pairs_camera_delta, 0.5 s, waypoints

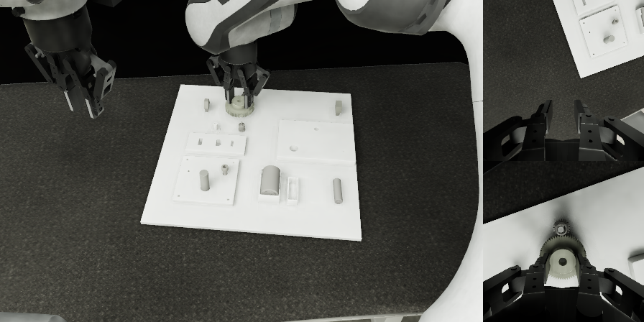R -5 -134 1020, 2 68 73, 90 30 -31, 31. L -223 -85 689, 1 67 74, 90 32 -30, 27. Camera 706, -1 -67 -74

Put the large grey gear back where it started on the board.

R: position x=+12 y=-28 z=-29 rotation rx=+0.0 ry=-0.3 rz=+0.2 grip=-31 | L: rotation rx=+0.1 ry=+0.0 rz=+0.0
